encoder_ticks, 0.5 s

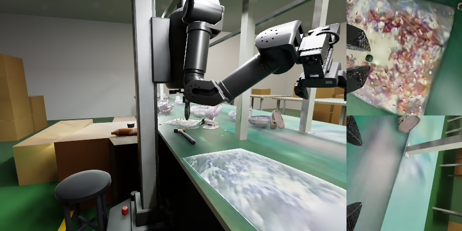R joints 4 -6 -46 -130 32 46 93, 378 -437 210, 75 32 -58, 39 -92 0, 92. L joints 118 98 72 -141 -72 -41 -56, 124 253 32, 0 0 -100, 50 86 0, 23. Camera -282 -860 264, 26 95 -18, 96 -26 -1
2092,1976,1522,573,2407,2575,3101,92,3395,3164,2867,440,1231,1577,1416,23

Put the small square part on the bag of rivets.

2092,1976,1522,573,2407,2575,3101,92,3385,3145,2875,418,1252,1564,1405,25
